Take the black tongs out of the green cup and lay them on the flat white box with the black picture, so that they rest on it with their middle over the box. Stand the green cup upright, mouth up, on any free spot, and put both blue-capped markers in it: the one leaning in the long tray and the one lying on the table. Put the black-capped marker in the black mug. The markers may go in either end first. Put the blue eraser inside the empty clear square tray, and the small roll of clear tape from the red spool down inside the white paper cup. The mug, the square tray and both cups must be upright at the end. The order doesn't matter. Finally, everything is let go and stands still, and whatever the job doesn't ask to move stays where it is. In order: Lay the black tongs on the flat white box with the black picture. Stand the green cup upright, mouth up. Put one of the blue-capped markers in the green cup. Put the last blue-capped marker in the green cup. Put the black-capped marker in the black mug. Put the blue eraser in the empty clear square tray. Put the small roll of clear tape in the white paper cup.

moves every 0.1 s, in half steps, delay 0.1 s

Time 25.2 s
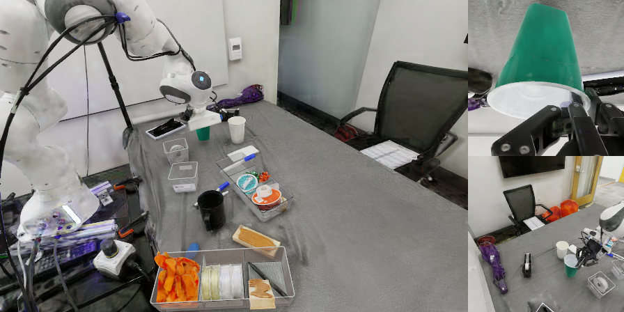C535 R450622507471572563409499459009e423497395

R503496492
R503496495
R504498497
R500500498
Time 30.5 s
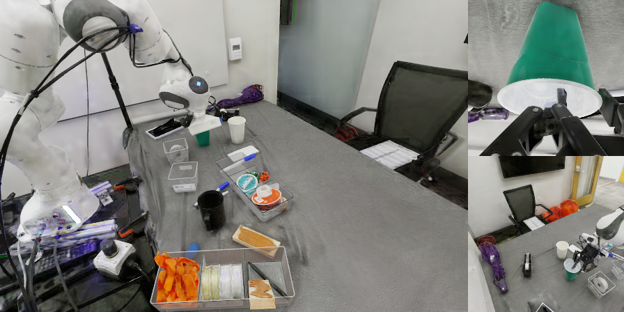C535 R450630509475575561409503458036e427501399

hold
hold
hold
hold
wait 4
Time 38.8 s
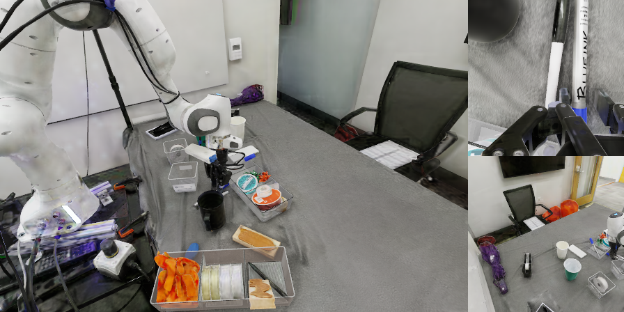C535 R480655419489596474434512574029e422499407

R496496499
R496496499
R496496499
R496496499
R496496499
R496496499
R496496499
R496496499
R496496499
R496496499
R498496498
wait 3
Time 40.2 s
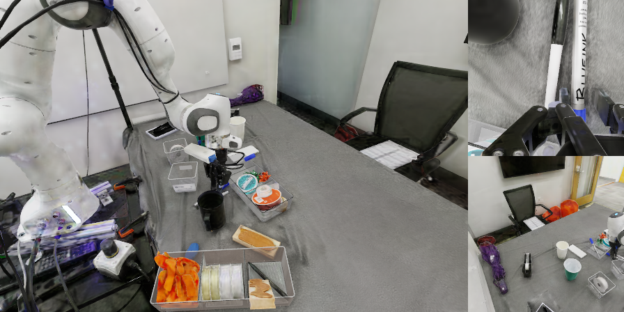C535 R480655419489596474434512574029e422498407

hold
hold
R500500500500500500470
R500500500500500500470
R500500500500500500473
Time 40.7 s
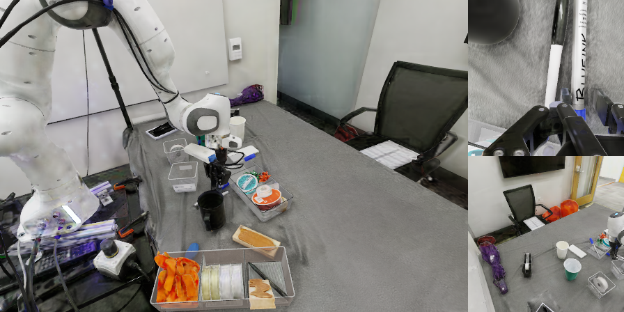C535 R480654419489596474434512574018e422498407

R500500500500500500481
R500500500500500500486
R500500500500500500486
R500500500500500500486
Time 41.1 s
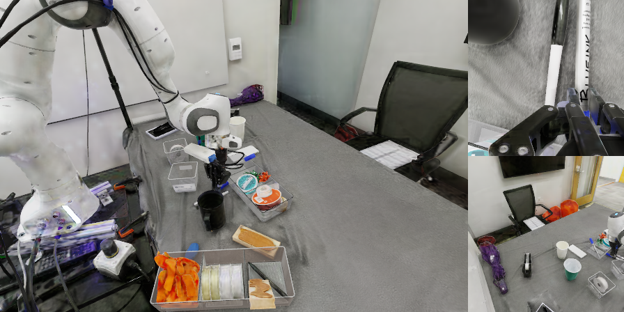C535 R480654419489596474434512574014e421497407

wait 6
R484480502
R470462502
R454426505
R445396508
R440356519
R437328527
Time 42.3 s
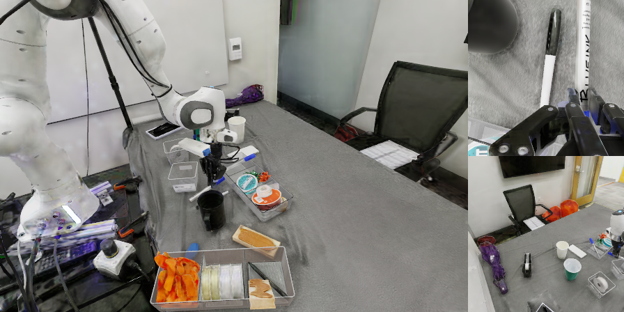C535 R475644420490596474433513573014e412491405

R439314553502502500490
R440312571
R446330601514504486490
R451348622522510473490
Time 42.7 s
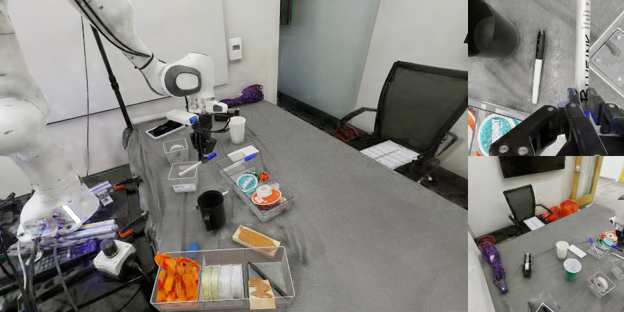C535 R470618430493597475435514574014e393480400

R460378643532518455490
R466398658538522444490
R478424673545526435490
R487446663545526433490
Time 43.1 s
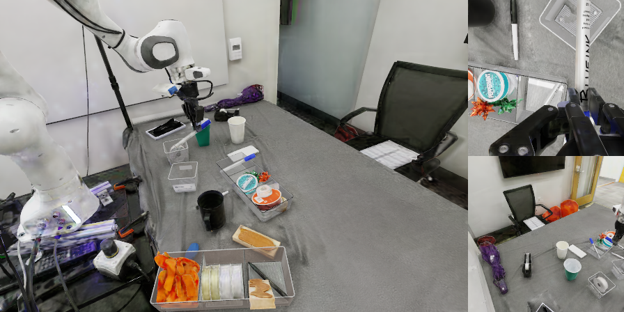C535 R467600453519598491447517583014e376476396

R491468620535520448490
R498484599530516457490
R506490586527514464490
R515492587527516464490
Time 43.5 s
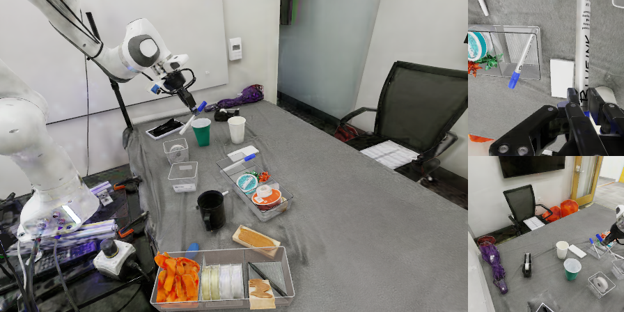C535 R465595471545589504459517590014e370475397

R512496595527514466490
R514500581523510478490
R516502595523510478490
R522500600525510476490
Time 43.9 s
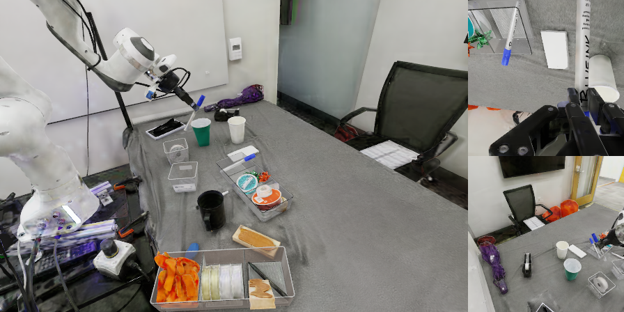C535 R464595480560579509467514593013e372476400

R526502626529514465490
R525502618526514470490
R521504632528514468490
R519506643528514468490
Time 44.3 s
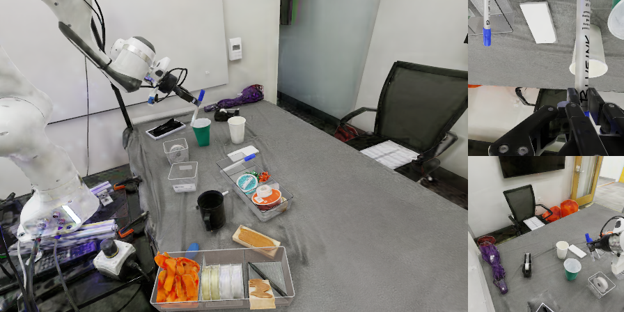C535 R465594492574566514474508596013e379477405

R515508631524512472490
R511512616519510481490
R511516579513506492490
R515514550508506499490
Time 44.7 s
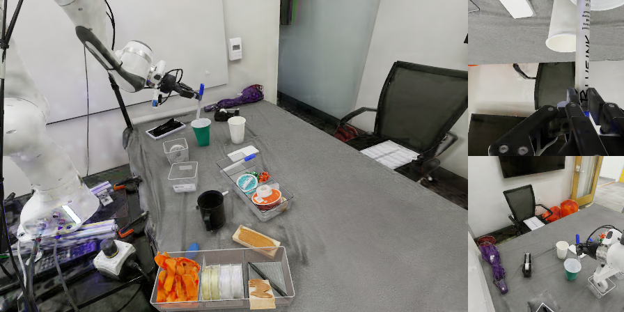C535 R465593507583553517479502598013e387480410

R516510530
R513506522
R511506521
R509506519
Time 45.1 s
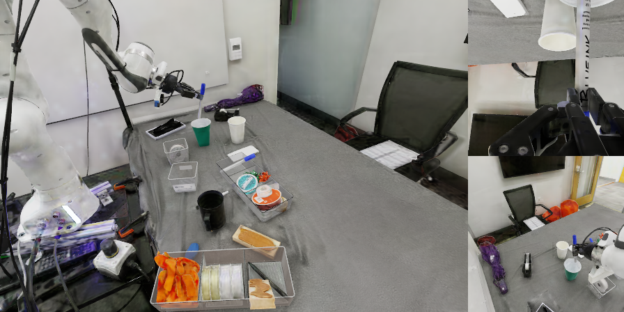C535 R466594509583553517480500598013e390482412

R507508517
R504508514
R501506508
hold
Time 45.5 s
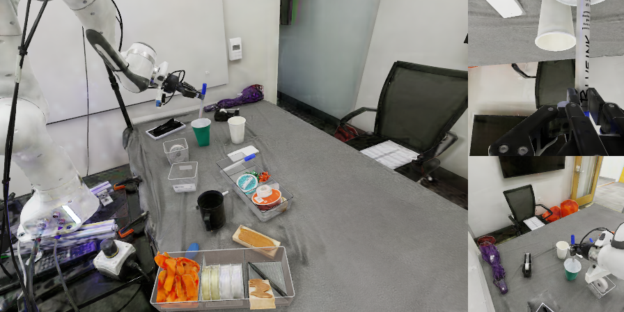C535 R467595511583553516481499598013e392483413

hold
R499496496
R499496496
R499496496
R499496496
R499496496
R499496496
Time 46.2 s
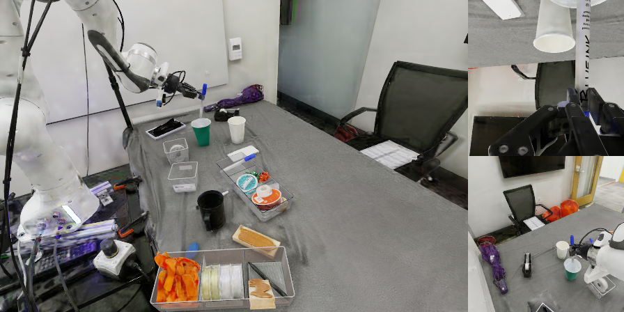C535 R467595511583553516481499598013e393483414

R499496496
R499496496
R499496496
R499496496
R499496496
R497498496
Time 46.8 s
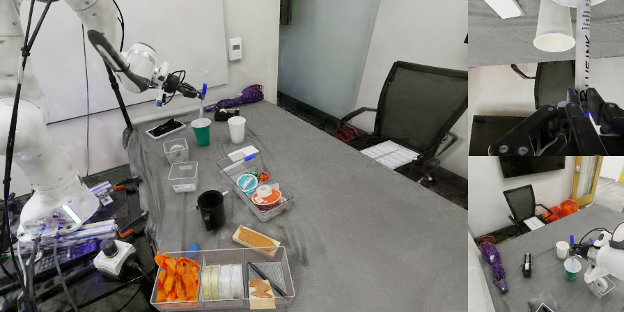C535 R467595511583553516481500598013e393483414

R497500496
R497502494
R497502494
R497502496
R497500496
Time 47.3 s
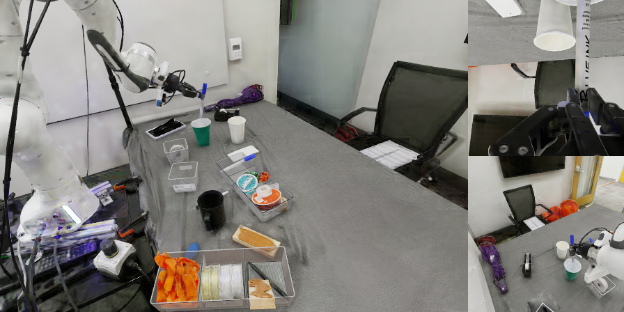C535 R467595511583553516481500598013e393483414

hold
hold
hold
hold
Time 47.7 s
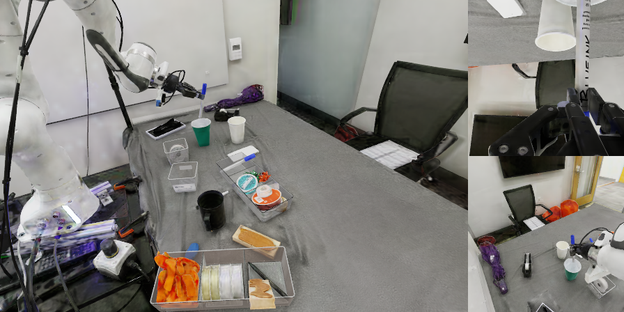C535 R467595510583553516481500598013e393483414

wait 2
R500526502
R500550502
R503590504
R505622507
R506638511
R506642513
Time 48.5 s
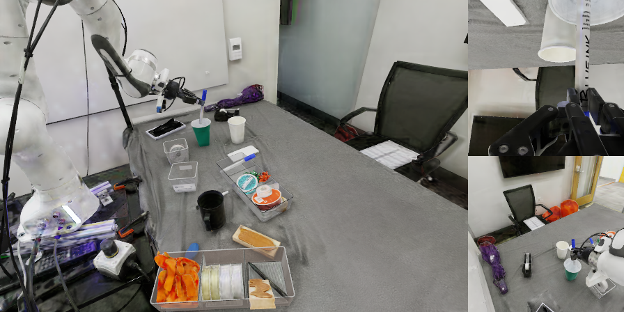C535 R466606508583553515481502598013e398486417

R507620519
R507596523
R510572525506500499490
R510556525506500499490
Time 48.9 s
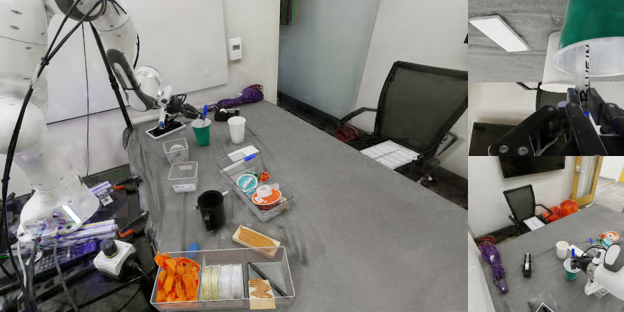C535 R465621507583554515481503598013e406493422

R510538525506500497490
R509526523508500497490
R509518523508500497514
R509516521508500497514
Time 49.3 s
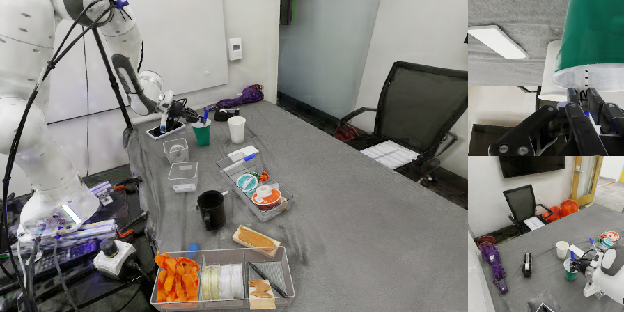C535 R465623508583554515481503598013e408495424

R509514519506500497514
R509516519506500499507
R506516515
R506514511
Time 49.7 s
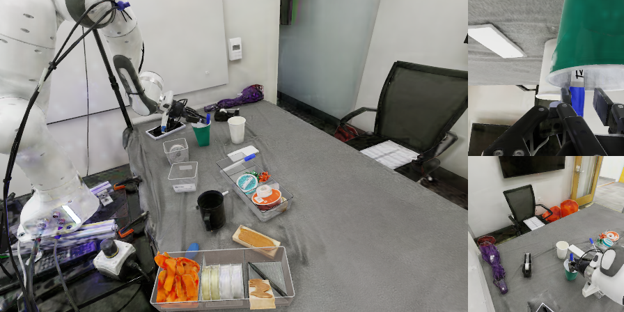C535 R466624509583553516481501598027e409496425

R503508506
R501504504
hold
R498496498
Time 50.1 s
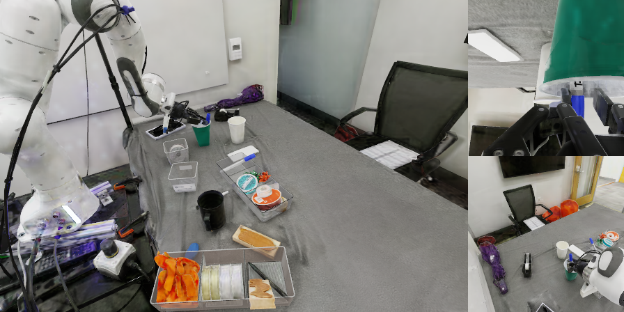C535 R467626511583554516481500598027e411498426

R500494498
R499494496
R499496496
R499496496
R499496496
R499496496
R499496496
R499496496
R499496496
R487474494
R477454491
R470430476
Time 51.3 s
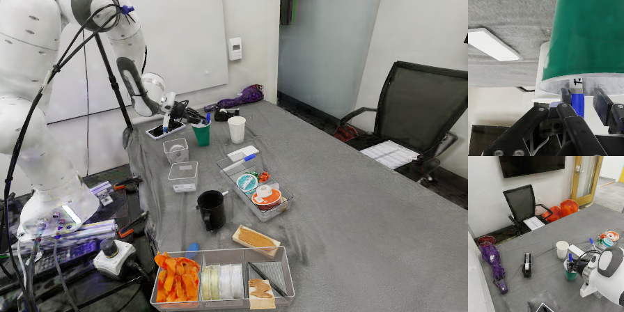C535 R467624511583553516481500598027e409496425

R468412460
R509432422497500505513
R552456387495498509513
R589490362492500527511
